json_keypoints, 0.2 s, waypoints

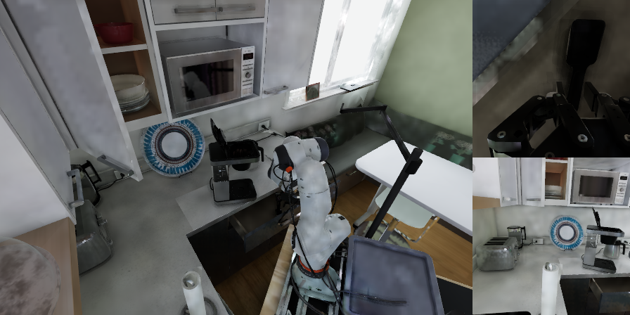R 239 -418 72, 21 1 -98, 94 27 21, 32. Camera 72 612 1208, 35 -72 -60, -90 -44 0
{"arm": {"points": [213.0, -419.2, 189.7, 214.1, -425.1, 67.0, 263.1, -410.9, 77.9]}}

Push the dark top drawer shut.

{"arm": {"points": [204.2, -398.7, 251.5, 204.0, -400.6, 128.9, 253.6, -395.5, 139.3]}}
